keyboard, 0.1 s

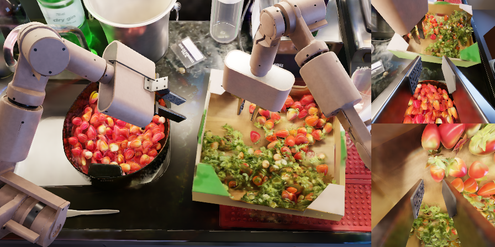R 154 876 483, 0 100 -1, 87 -1 -48, 30. L -16 750 421, 70 71 0, 1 0 -100, 34. Camera 896, 0 89 46, 100 0 0

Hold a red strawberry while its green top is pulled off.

R> d2 f1 w2 x2 L> x1
